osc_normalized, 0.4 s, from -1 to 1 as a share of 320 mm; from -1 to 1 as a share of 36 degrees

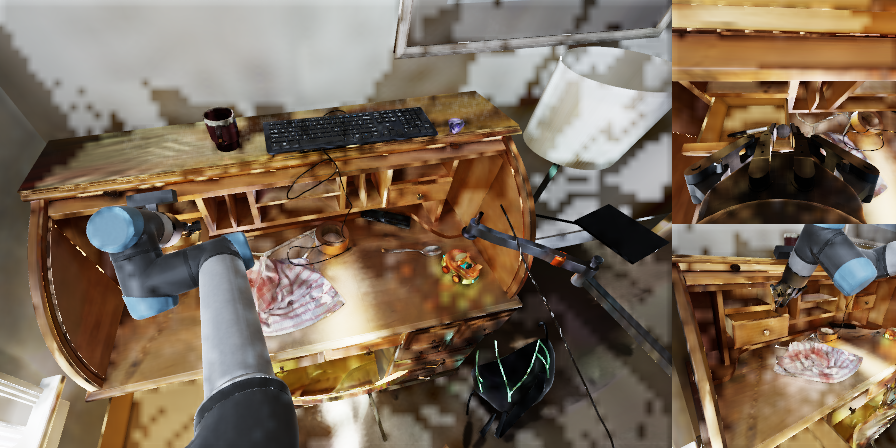R 766 252 459, 65 -5 -76, -4 -100 4, 22. Camera 177 -14 1054, 66 -14 -74, -22 -98 -1

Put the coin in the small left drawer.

[-0.009, 0.166, 0.000, 0.045, -0.057, 0.040, 1.00]
